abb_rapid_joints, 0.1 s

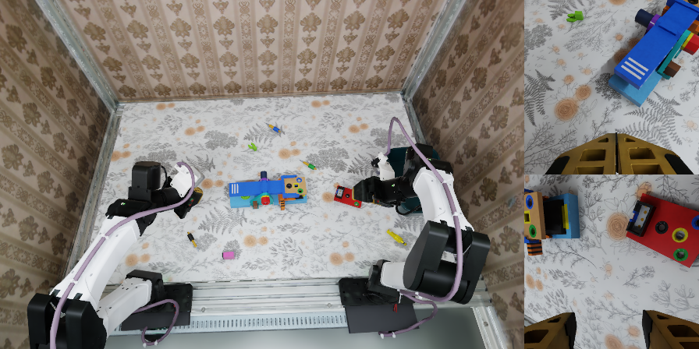R joints -20 77 52 -61 -35 -15, 240 -281 125, 22 53 -82, 3 -84 -53, 45. L joints -13 58 37 -26 27 28, 261 179 150, 50 -56 -67, -75 -67 0, 0. Camera -138 -9 939, 49 1 -87, -3 -100 -2
T_ROB_R: MoveAbsJ [-20.1,77.3,51.8,-60.9,-35.4,-15.2], vmax, fine, tool0;
T_ROB_R: g_MoveTo 44.9;
T_ROB_L: MoveAbsJ [-13.0,58.2,36.5,-26.4,27.4,28.0], vmax, fine, tool0;
T_ROB_L: g_MoveTo 0.0;

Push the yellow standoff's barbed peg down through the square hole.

T_ROB_R: MoveAbsJ [-21.9,75.8,49.2,-61.4,-31.2,-1.7], vmax, fine, tool0;
T_ROB_R: g_MoveTo 44.0;
